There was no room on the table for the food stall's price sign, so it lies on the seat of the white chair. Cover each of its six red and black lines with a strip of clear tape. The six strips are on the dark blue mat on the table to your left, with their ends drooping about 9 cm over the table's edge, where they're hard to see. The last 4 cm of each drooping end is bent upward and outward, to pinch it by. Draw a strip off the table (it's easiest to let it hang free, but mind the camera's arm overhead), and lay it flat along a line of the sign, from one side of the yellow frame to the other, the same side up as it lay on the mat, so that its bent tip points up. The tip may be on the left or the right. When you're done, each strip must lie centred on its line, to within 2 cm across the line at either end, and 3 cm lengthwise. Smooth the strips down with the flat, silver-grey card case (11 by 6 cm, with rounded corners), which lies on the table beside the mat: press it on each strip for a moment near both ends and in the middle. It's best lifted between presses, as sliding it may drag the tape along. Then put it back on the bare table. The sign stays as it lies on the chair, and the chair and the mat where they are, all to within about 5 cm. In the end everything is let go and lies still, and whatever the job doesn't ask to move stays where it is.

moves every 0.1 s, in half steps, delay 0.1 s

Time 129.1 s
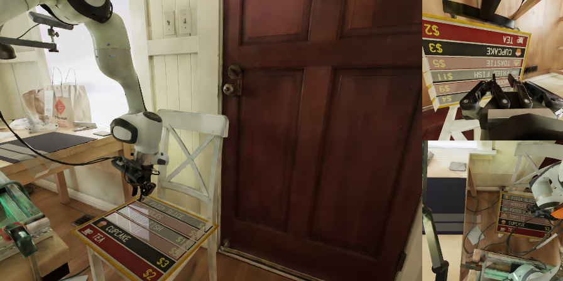C517 R415613443468594510418467546040e402445418

R228364557520488544500e384386487
R290390535515492534500e412408482
R283382524515490534500e406408474
R291382512515490534500e411412465
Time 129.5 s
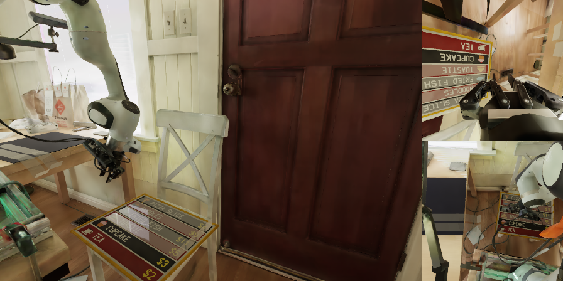C517 R380599453450585515423449538040e387433419

R302386505515490534500e421420460
R351408495510492525500e438434462
R415436487507496514500e464454469
R463460484503500508500
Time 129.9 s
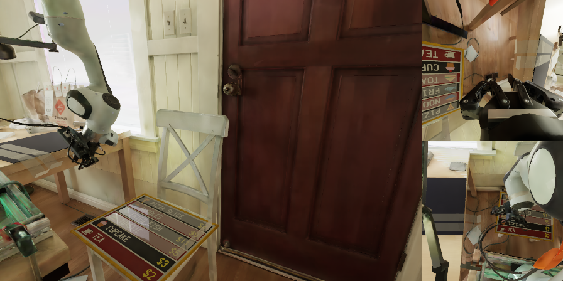C517 R354587455439577518429436531040e377425416

R492476485503502505500
R498484487
R499486489
R498486490
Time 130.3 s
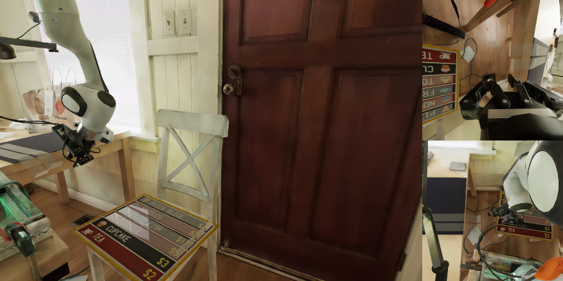C517 R353585454438576519430435530040e375423415

R499486492
R501488496
R500492497
R498496499
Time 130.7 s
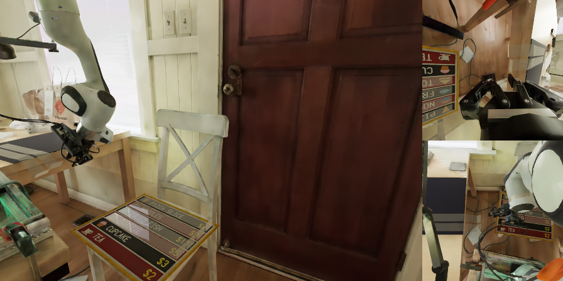C517 R353584454437575520431434531040e376422414

hold
hold
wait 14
R472502508
R443502514497500500500
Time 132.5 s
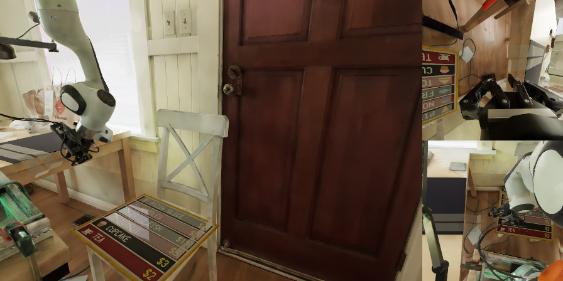C517 R353583453437575519431434530040e375422414

R444502515
R439508518
R445514521497504497500
R459516520498506496500
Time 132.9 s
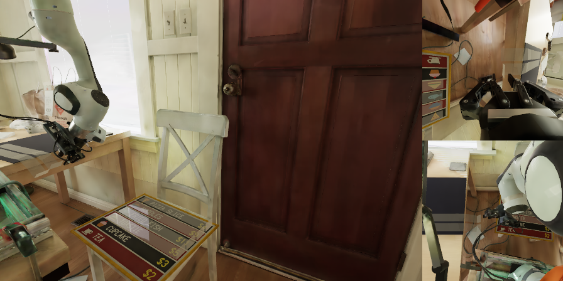C517 R342583455434574517432433529040e372422415

R467526519497506495500
R479532519497506495500
R481534518498506496500
R486534517498506496500
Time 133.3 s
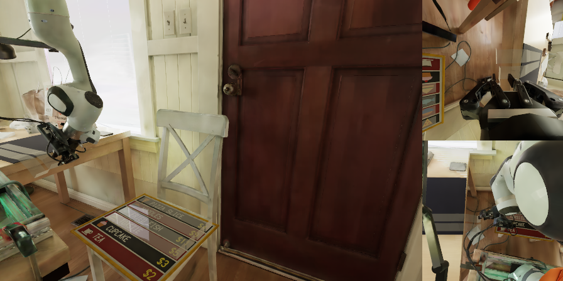C517 R336585456434574517432433530040e370424417

R490532515500506494500
R493530515500506494500
R494528513502504494500
R495526515502504494500
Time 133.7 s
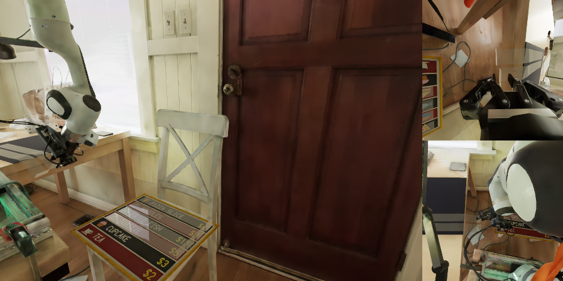C517 R334588457434574517433433531040e369427419

R497524513502504494500
R498524511502502494500
R502518510502502494460
R503516508502502494460
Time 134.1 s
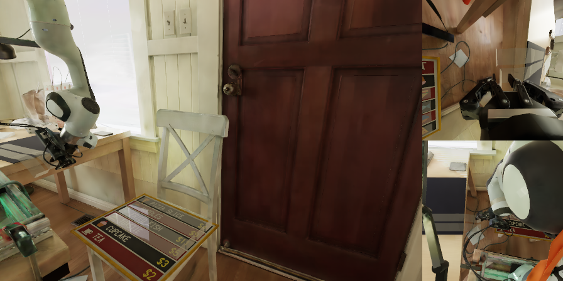C517 R332590458434573517433433531037e368428421

R506512508502504494463
R506510508502504494473
R506510508502502494482
R506510508502502494493
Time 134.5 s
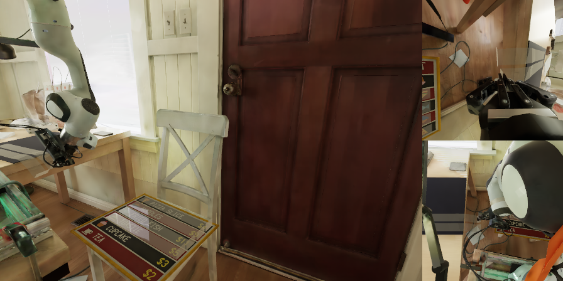C517 R332590458435574518433433531002e368429421

R505508507
R502506504
hold
hold
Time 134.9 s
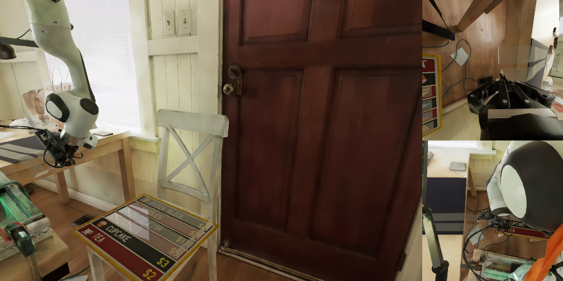C517 R333591459436575519432434531002e368429421

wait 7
R517474493498500499498
R532450485
R551410475497500495498
R567374466497500495498
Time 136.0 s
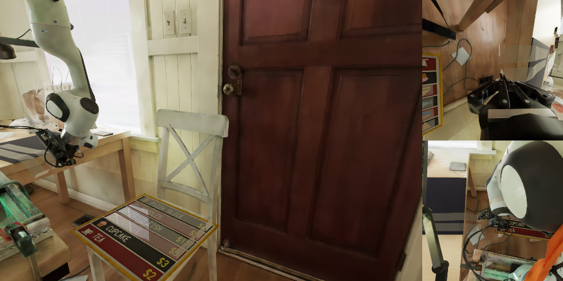C517 R335589458438576518430435531002e368426418

R569344460497502492498
R550370464
R544364459
R538360453494500495498
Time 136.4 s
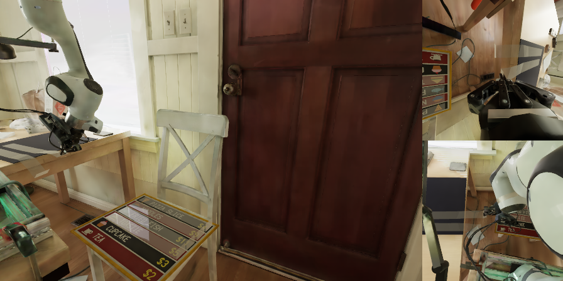C517 R344573457441578519428438531002e368413404

R541346453494500495498
R535330456494502495498
R518366460
R511364457496502499498
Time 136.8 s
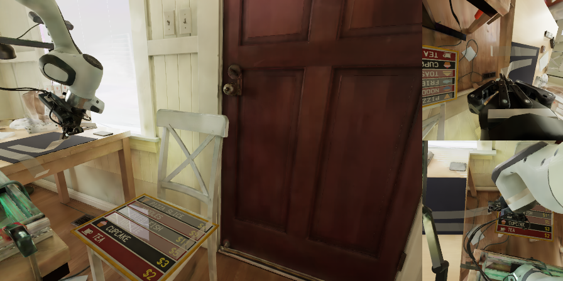C517 R351553456445582517424443532002e366403385

R508362454493502499498
R512348455491502498498
R515334458493502496498
R518330455493502496498
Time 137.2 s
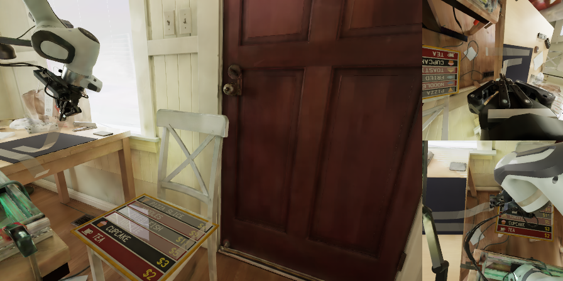C517 R353534455447583515423445532002e362398363

R521332452492504493498
R522338450491504492498
R522340453491504492498
R523342459489502491498
